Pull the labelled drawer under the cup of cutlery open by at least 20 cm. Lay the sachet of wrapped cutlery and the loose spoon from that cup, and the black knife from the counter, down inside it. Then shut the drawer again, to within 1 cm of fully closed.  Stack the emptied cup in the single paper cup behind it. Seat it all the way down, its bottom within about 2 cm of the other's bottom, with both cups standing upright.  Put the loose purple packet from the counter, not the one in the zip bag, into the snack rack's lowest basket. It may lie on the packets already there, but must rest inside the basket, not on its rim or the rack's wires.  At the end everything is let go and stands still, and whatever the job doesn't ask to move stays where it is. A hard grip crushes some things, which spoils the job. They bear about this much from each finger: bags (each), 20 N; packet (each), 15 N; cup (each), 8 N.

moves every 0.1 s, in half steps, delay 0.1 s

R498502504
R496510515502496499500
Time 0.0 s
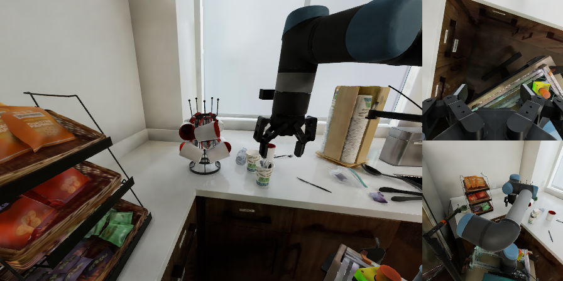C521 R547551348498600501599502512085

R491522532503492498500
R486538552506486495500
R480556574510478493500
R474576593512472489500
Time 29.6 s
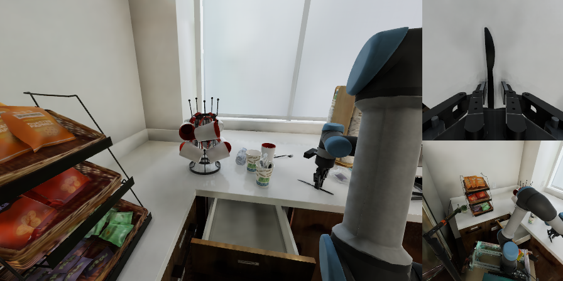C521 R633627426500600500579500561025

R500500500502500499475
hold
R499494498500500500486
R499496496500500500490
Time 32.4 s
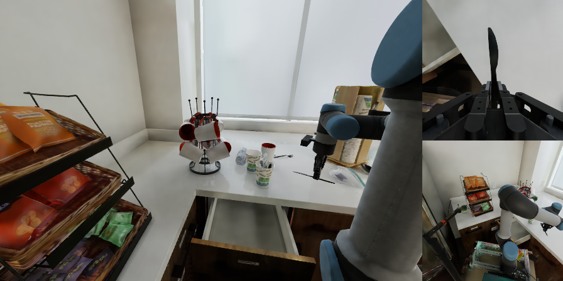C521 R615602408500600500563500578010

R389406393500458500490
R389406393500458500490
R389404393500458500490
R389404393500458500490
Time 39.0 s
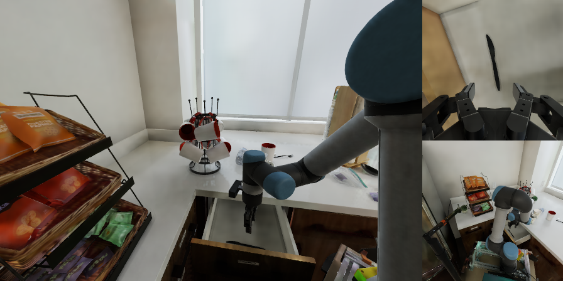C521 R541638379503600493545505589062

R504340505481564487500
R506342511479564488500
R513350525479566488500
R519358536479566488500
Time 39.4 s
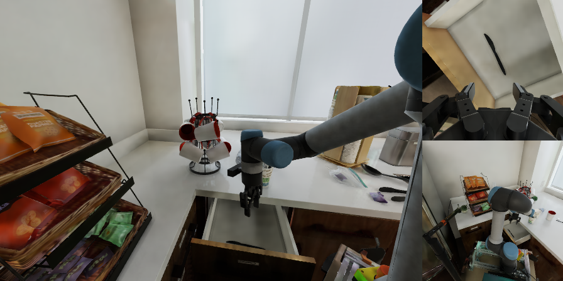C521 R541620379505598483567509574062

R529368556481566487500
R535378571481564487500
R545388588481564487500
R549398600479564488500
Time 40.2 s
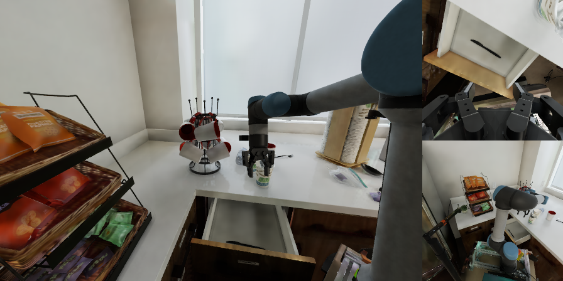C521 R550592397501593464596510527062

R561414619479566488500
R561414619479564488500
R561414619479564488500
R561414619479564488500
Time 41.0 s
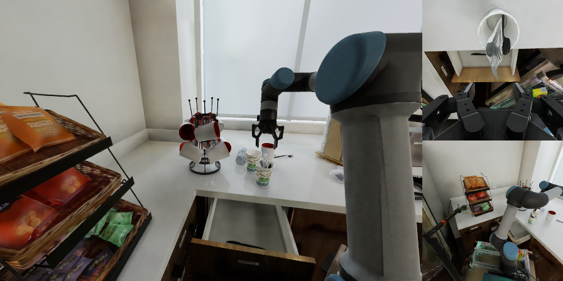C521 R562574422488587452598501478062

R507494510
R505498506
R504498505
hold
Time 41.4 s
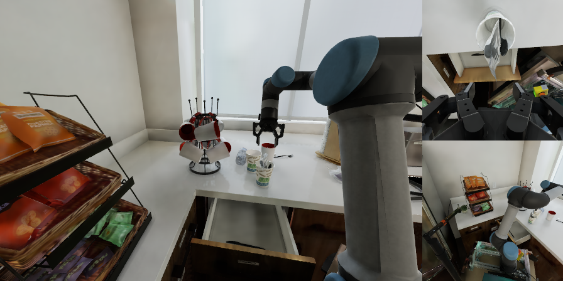C521 R563573424487586451597500475062

hold
hold
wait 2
R497540500502502499500
R494612499500504500500
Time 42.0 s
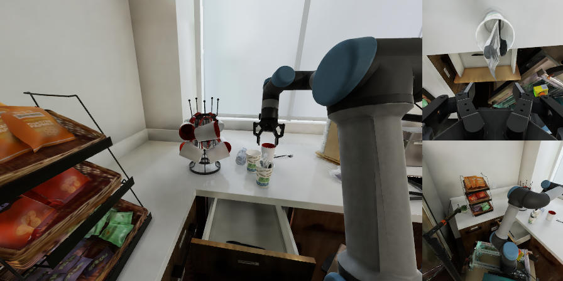C521 R563573424487586451597500474062

R492648496500506500500
R494632495500506500500
R495596494
R496556495
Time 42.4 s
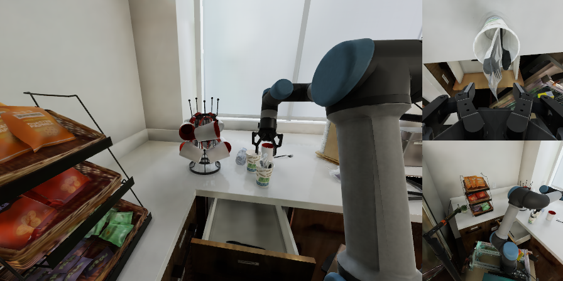C521 R563586424486587452596500473062

R499530496
R500516497
R500508497
hold
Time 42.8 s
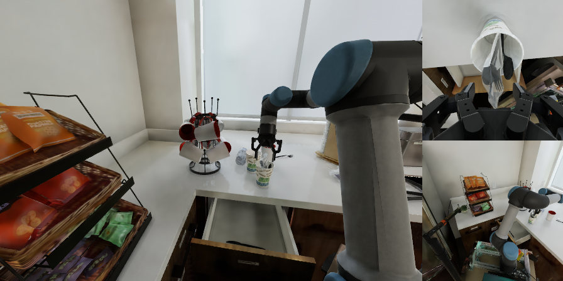C521 R563591424486587452596500472062

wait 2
R500496500
R500496500
R498496501
R500496503
R500496503
hold
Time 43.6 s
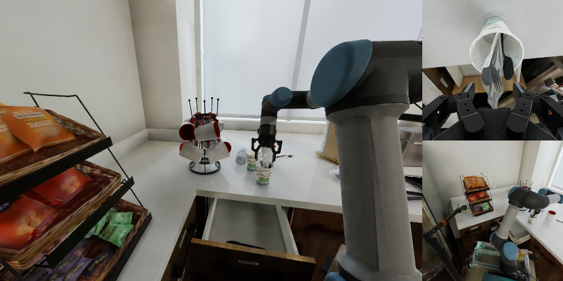C521 R563592424486586452596500472062

hold
hold
hold
hold
R500502500500500500460
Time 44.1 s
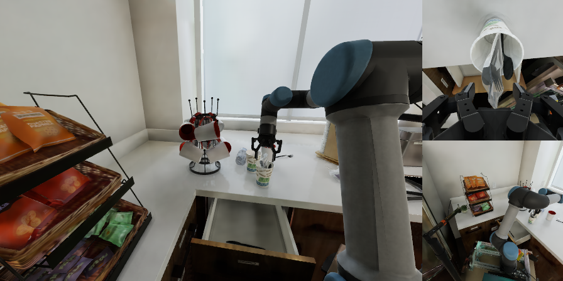C521 R563591424486587452596500472062

R500502500500500500460
R500502500500500500460
hold
R500500500500500500460
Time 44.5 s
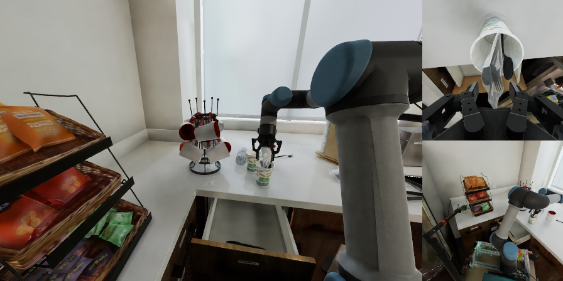C521 R563591424486587452596500472044

R499500498500500500464
R499500498500500500470
R499500498500500500470
R500500500500500500470
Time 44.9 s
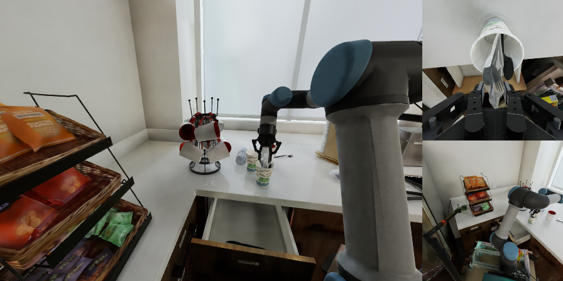C521 R563591424486587452596500472030

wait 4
R499496498
R499490498
R499472498
R500452500
R500414500500500500471
R500382500500500500471
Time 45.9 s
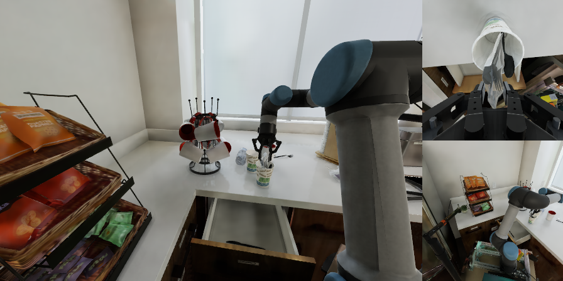C521 R563589424486586451596500471029

R500348500503500500471
R500326500
R500358500
R489358481505506494490
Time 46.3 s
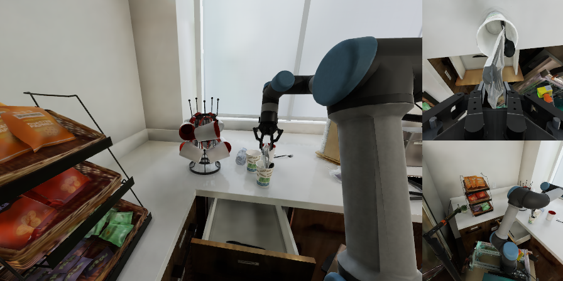C521 R563574424486586451596500471029

R477360462509512488490
R456366430515522479490
R439370403520530470490
R447402418518524474490
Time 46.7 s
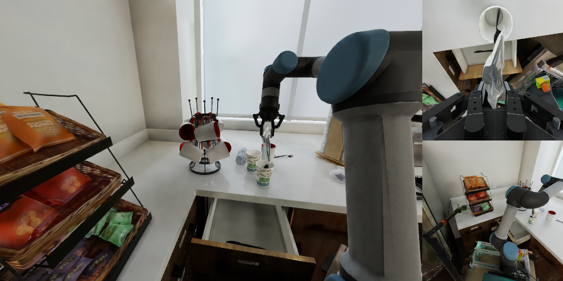C521 R560558420487588455594496467029

R440408405520528470490
R436410396522532469490
R426404383524536465490
R421398372526540461490
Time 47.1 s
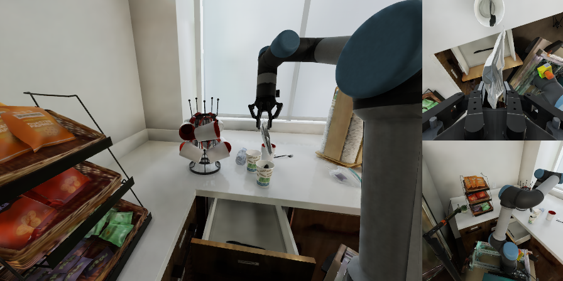C521 R553547409494593463589488455029

R438420399522530469490
R437418395522532469490
R435416391523532468490
R427406380526536464490
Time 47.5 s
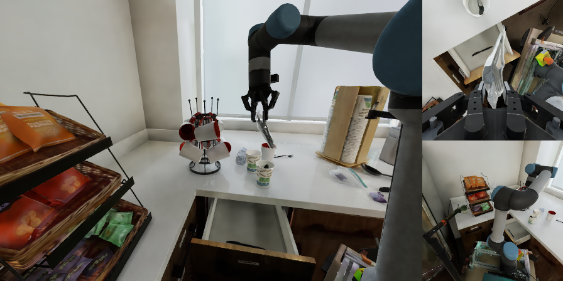C521 R544536396503596472579481442029

R421398369526540461490
R438416396522532469490
R458440426516522478490
R478462457509512488490
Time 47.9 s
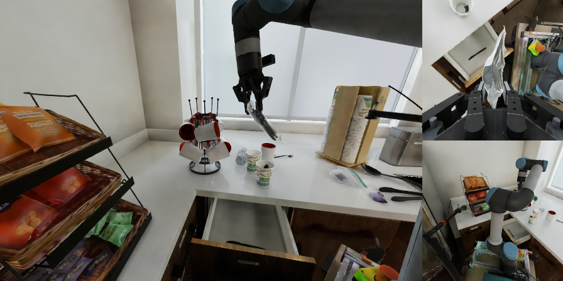C521 R535526382514597480566476429029

R491478477506506495490
R496486488
R500490493
R499492496
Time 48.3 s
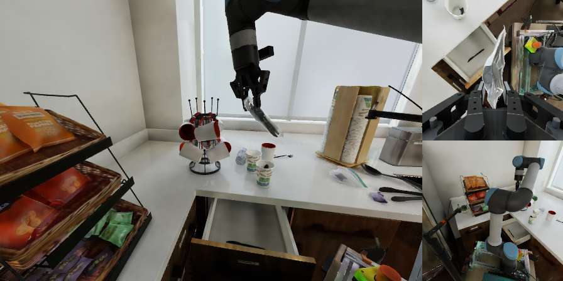C521 R533523379517597482562475425029

R502494499
hold
hold
hold
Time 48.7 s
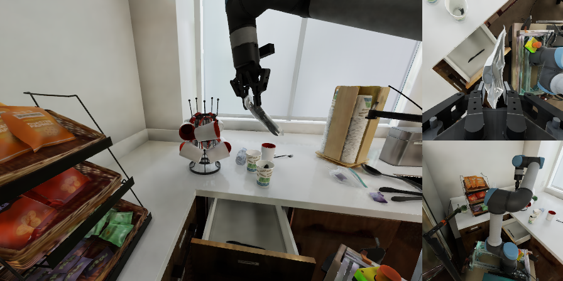C521 R533522378517597483562476425029

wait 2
R500508503499502498490
R497524510498506494490
R493550518501512487490
R489582526500522480490
R485616531504530472490
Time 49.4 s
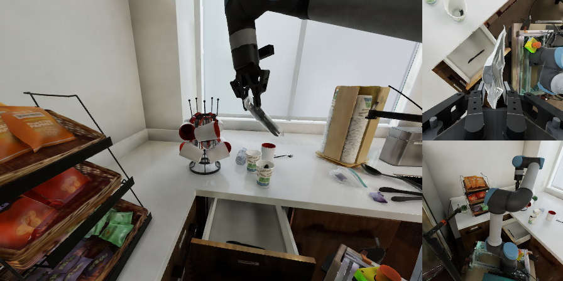C521 R533524379518597483560475424029

R482648533506536464490
R481676534509542458490
R483700530514546452490
R485718523519548449490
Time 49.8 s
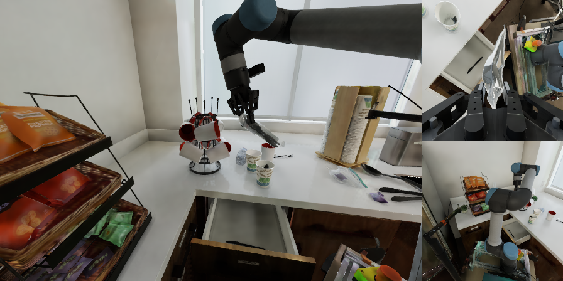C521 R531540383528594482545470416029

R488730514524550445490
R494734502528550444490
R501734492531546445490
R507726480535544447490
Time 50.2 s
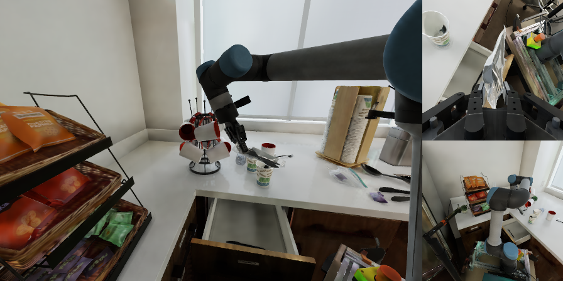C521 R530565386545588482519471406029

R514714472536538448490
R519698466537534453490
R522676462536528458490
R524650462534524465490
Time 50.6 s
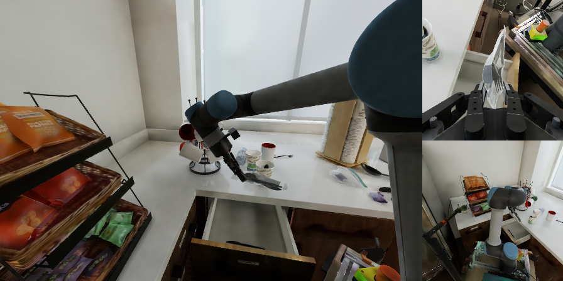C521 R531591384560579486498484401029

R521622465529518471490
R517590473522512479490
R512560479514508485490
R508538487508504491490
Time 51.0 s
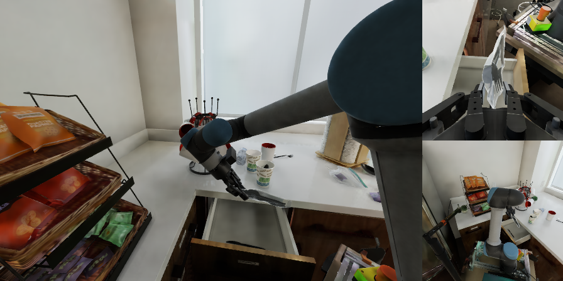C521 R534605380568573490488497401029

R503522490504502495490
R502514493
R501510494
R501510494
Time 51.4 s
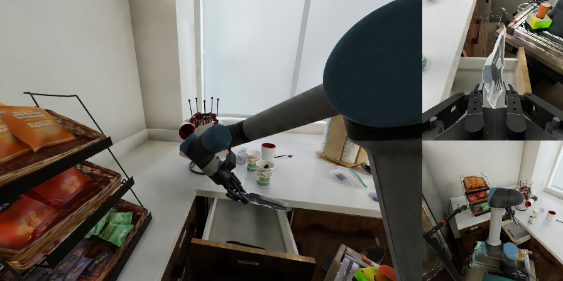C521 R534608379570571491487500401029

R499508496
R500506497
R499504498
hold
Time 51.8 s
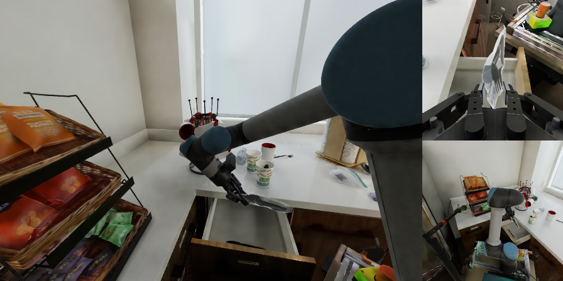C521 R535609379570571491487500401029

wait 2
R499520508
R495580526
R493662548
R498740561
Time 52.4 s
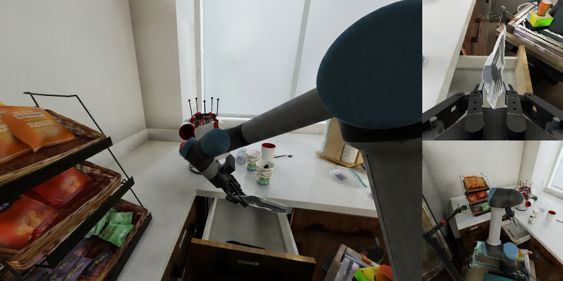C521 R534613379570571491487500401029

R501710552
R512740546
R521736535
R523706525
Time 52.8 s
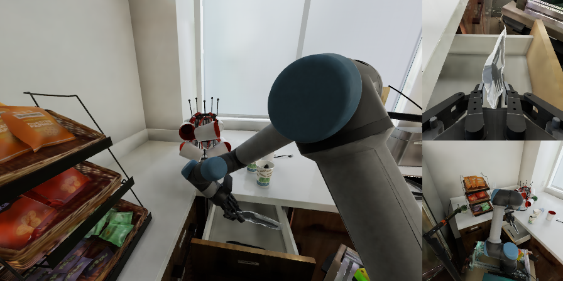C521 R533639386570571491487500401029

R521650515
R516594508
R511550504
R507524502
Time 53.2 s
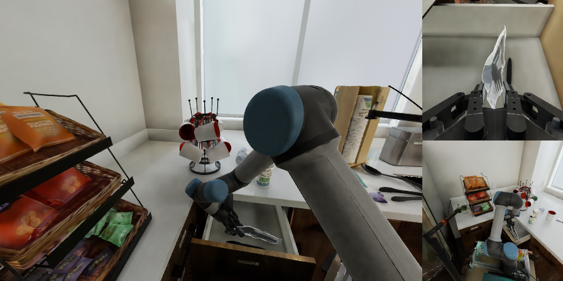C521 R535659388570571491487500401029

R505510504
R504504502
R502502503
hold
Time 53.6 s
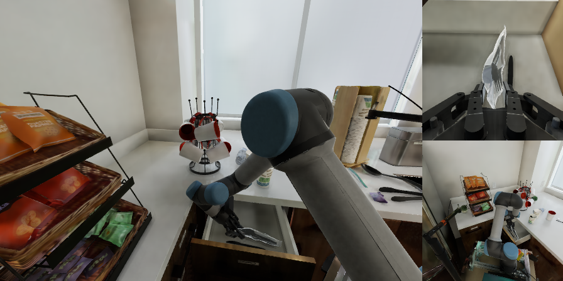C521 R536662388570571491487500401029

hold
hold
hold
R498494501500500500522
R498490501500500500522
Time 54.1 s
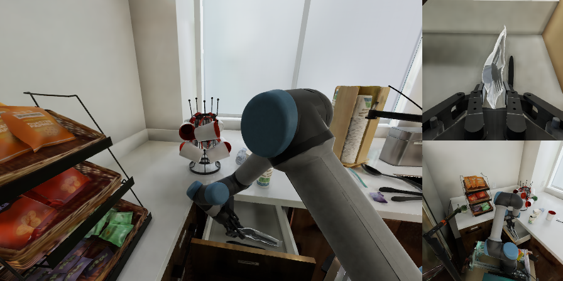C521 R536662388570571491487500401029

R498474501500500500522
R498456501500500500522
R498418501501500502519
R497386502
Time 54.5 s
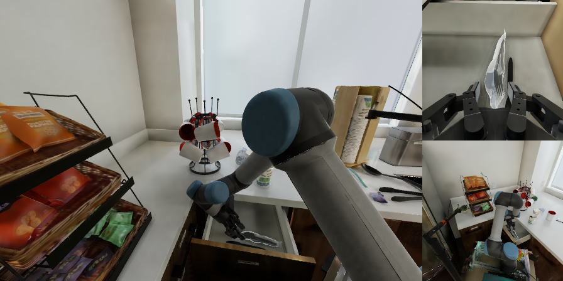C521 R537660388571570490487500401048

R497356502499494516500
R497336502497486530500
R497326502495480541500
R500322503494476549500
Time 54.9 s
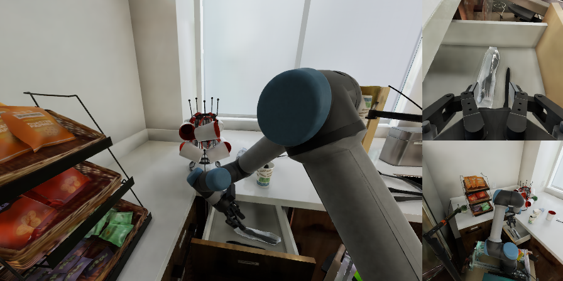C521 R536645389567574492489498401050

R508328511495474554500
R517334523494474556500
R535348541496474558500
R549358556496474558500
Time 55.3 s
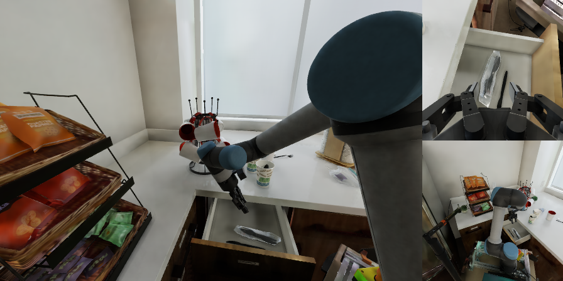C521 R537624390551586495500494400050

R566372576496474558500
R579382591496472558500
R586390600496472558500
R593394606496472558500
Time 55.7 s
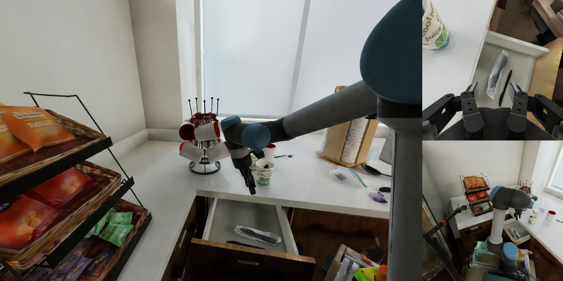C521 R544609399529596496512493401050

R595396609496472558500
R573418585499480546500
R574416587499480546500
R575414589499480546500
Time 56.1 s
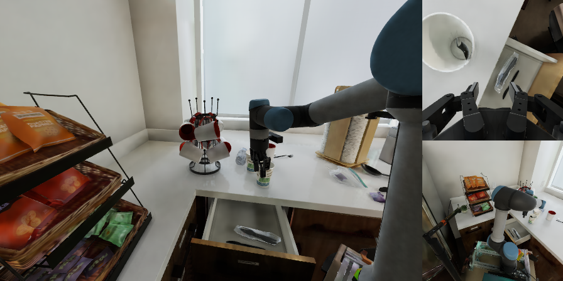C521 R555598411507600495525494403050

R582406598497478550500
R567422577498482538500
R548444554500488527500
R527466533500492517500
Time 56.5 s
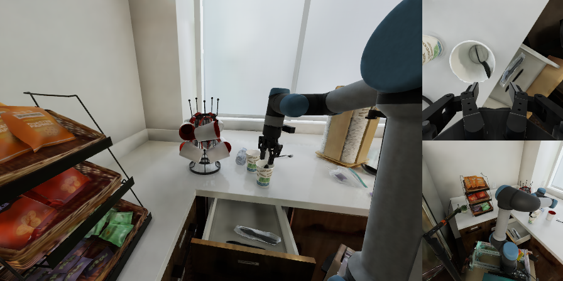C521 R564589421489599494533498406050

R512482516502496509500
R504490509
R501494504
R500496503
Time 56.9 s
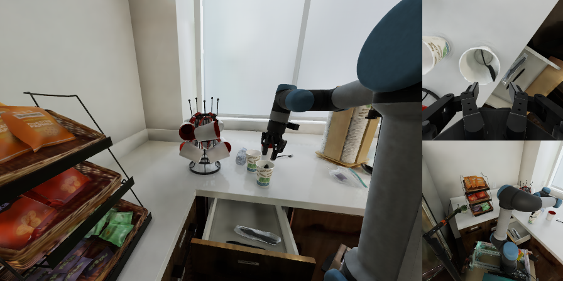C521 R566586424484599494536500407050

hold
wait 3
R499504498499494498500
R500518500499478498500
R501536502499456498500
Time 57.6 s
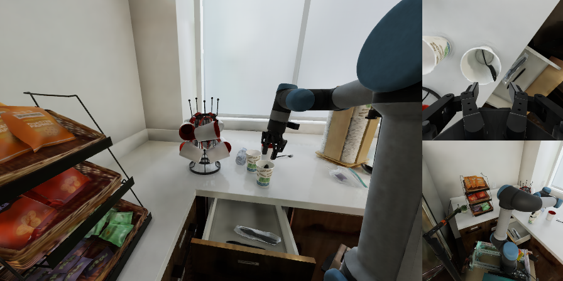C521 R567585424484598494536500407050

R500552503500436500500
R501564504500422500500
R501564504500420500500
R500556503500432500500
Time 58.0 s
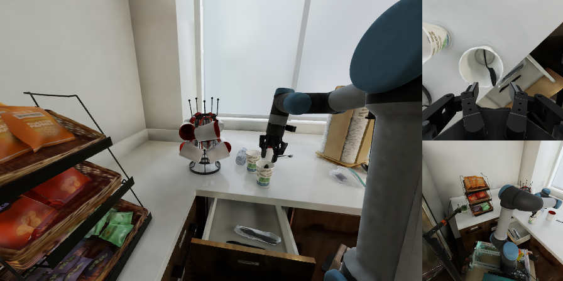C521 R567591425486598490556500417050

R498540501500452500500
R498524501500470500500
R498514501500484500500
R499508498500492500500
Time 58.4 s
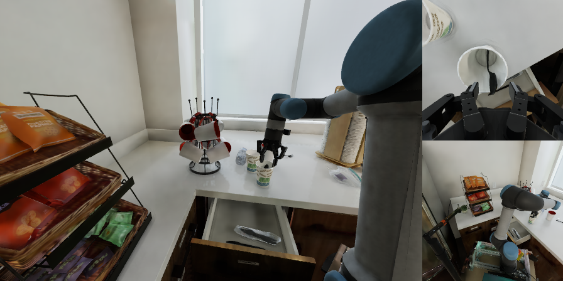C521 R567596425488598487573500432050

R497506500
R497504500
hold
hold
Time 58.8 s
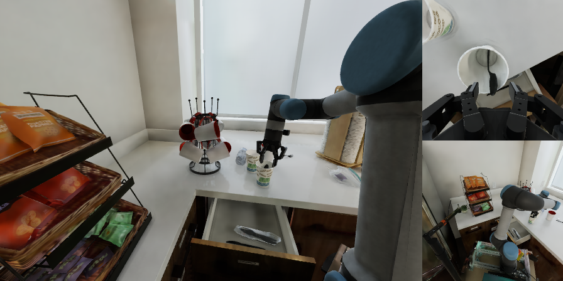C521 R567596425488598487575500434050

hold
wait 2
R502500499500500500460
R502500499500500500460
R502500499500500500460
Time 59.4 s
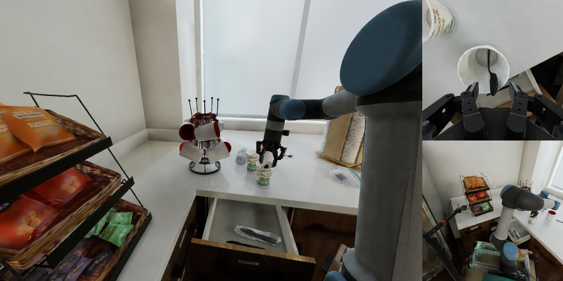C521 R567597425489598487575500434050

hold
R501498502500500500461
R501498502500500500476
R501498502500500500490
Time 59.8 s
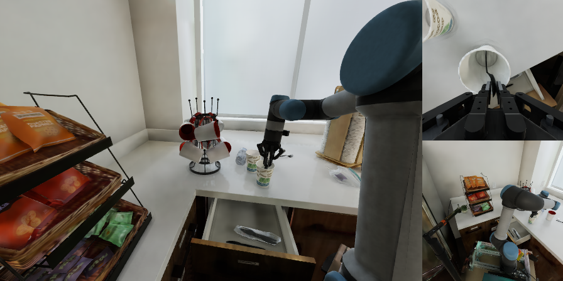C521 R567597425489598487575500434011

R501498502500500500490
R501498502500500500492
R501498502500500500492
R501498502500500500492
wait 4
R500496500
R500492500
